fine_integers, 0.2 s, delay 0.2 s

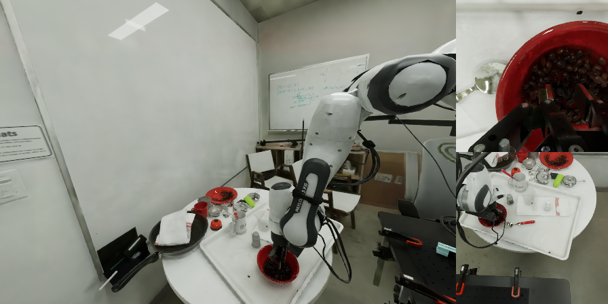R 526 46 51, 0 0 -100, 32 95 0, 25. Camera 403 562 654, 53 -81 -24, -84 -53 -7
52582,4613,5145,-5018,-31007,4,2517

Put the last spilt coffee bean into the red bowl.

49088,-1482,10098,-5022,-31024,-9,2506
